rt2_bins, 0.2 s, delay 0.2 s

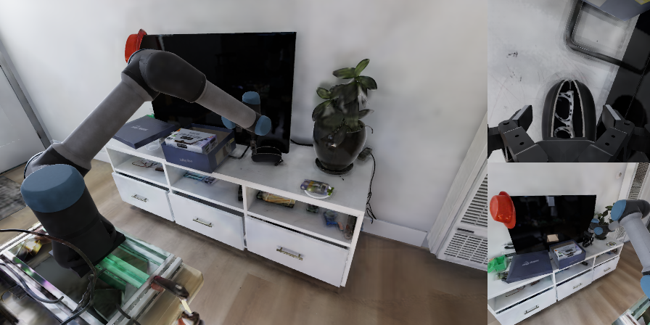R 824 -106 98, 24 9 -97, 90 34 25, 85. Camera -180 -632 698, 73 44 -52, 48 -87 -6

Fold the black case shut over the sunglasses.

0 129 129 124 132 116 127 49
